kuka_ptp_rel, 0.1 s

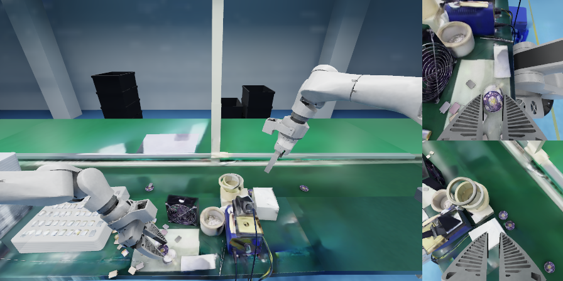R joints 26 -48 -95 -84 43 -65 54, 470 -220 218, 15 22 -96, 82 -57 0, 23. L joints -27 84 131 -120 -31 16 -42, 231 197 51, 3 -49 -87, -100 -5 0, 41. Base. Camera -123 27 652, 89 0 -46, 0 -100 0

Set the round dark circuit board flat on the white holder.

L: PTP_REL {A1 0.27, A2 -0.41, A3 0.02, A4 0.00, A5 -0.02, A6 0.00, A7 0.77}
L: GRIP(37.4)
